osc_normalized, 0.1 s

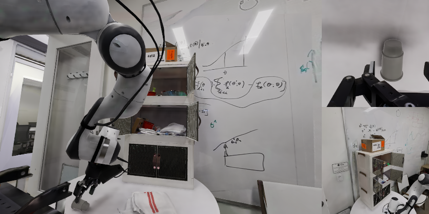R 437 132 57, -6 34 -94, -99 -15 1, 74. Camera 4 -448 415, 90 43 10, 43 -90 3

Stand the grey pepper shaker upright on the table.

[-0.001, -0.001, -0.002, -0.003, 0.005, 0.000, -0.69]
